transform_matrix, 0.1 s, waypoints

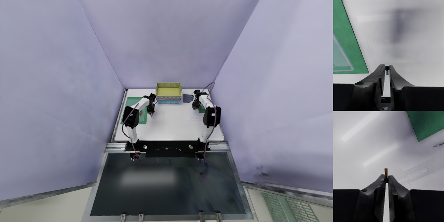R 391 -299 89, 23 -15 -96, -53 -85 1, 6. L 337 173 61, 12 0 -99, -5 -100 -1, 6. Camera -169 17 954, 52 -1 -85, -1 -100 1
right matrix: 0.815 -0.535 0.225 0.391 -0.512 -0.845 -0.154 -0.299 0.273 0.010 -0.962 0.089; gripper: 0.006
left matrix: 0.992 -0.046 0.118 0.337 -0.046 -0.999 0.003 0.173 0.118 -0.008 -0.993 0.061; gripper: 0.006

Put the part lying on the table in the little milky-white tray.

right matrix: 0.832 -0.508 0.221 0.422 -0.485 -0.861 -0.153 -0.334 0.268 0.020 -0.963 0.081; gripper: 0.002
left matrix: 0.987 -0.096 0.125 0.324 -0.097 -0.995 -0.003 0.134 0.125 -0.009 -0.992 0.067; gripper: 0.002
